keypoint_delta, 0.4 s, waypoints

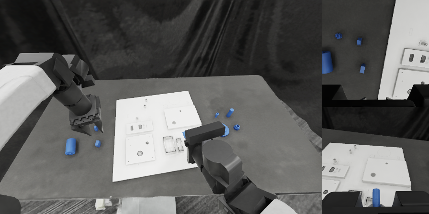R 89 461 196, -25 40 88, 96 -1 28, 11. L -229 414 214, 0 100 10, 95 -3 30, 35. Camera 544, -2 79 61, 100 2 0

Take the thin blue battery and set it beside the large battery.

R407487477506479510484480504 L609474474482499519492497520
